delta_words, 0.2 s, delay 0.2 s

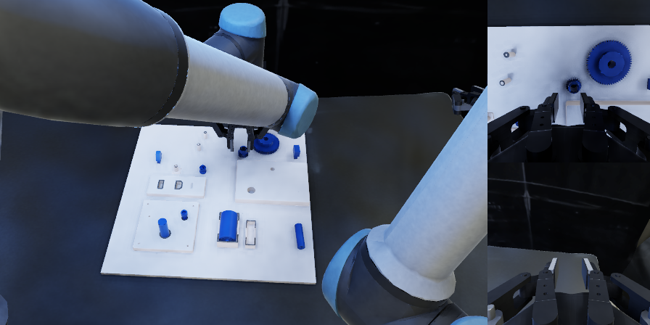R 461 545 670, -4 45 89, 99 -10 10, 30. L 8 661 636, 0 100 0, 100 0 -4, 28. Camera 717, 2 75 66, 100 -2 0

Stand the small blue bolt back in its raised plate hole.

R right 0 tipaway 0 open 1 L left 75 up 10 near 117 tipaway 0 open 1
